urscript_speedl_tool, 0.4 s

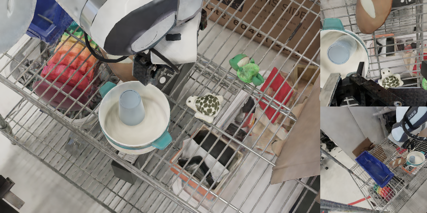R 18 818 453, 1 100 5, 68 -4 73, 88. Camera 912, 0 91 41, 100 0 0

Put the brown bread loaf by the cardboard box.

speedl(in_tool([0.127, -0.037, 0.014, 0.01, 0.14, 0.42]), a=5)
rq_move(0)
